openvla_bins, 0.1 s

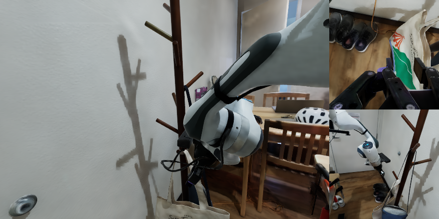R 97 265 520, -35 87 36, 39 -22 90, 37. Camera 502, -10 -97 -24

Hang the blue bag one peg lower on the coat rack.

136 124 133 130 134 133 106
